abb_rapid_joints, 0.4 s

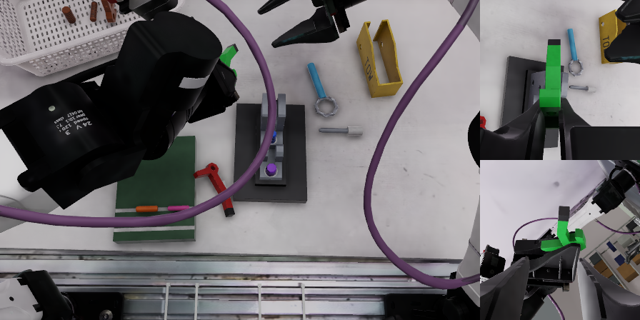R joints 16 124 116 -69 -68 53, 359 -22 245, -18 91 -38, -55 -41 -73, 42. L joints -51 75 67 -29 -29 -56, 283 44 241, 82 -25 -52, 6 -86 50, 12. Camera -3 17 690, 36 1 -93, 1 -100 -1
T_ROB_R: MoveAbsJ [16.5,124.0,116.4,-68.6,-67.9,53.4], vmax, fine, tool0;
T_ROB_R: g_MoveTo 41.9;
T_ROB_L: MoveAbsJ [-50.6,74.6,67.5,-29.3,-28.6,-55.7], vmax, fine, tool0;
T_ROB_L: g_MoveTo 12.0;

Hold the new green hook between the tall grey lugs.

T_ROB_L: MoveAbsJ [-52.0,75.7,67.3,-22.5,-30.6,-51.4], vmax, fine, tool0;
T_ROB_L: g_MoveTo 0.0;
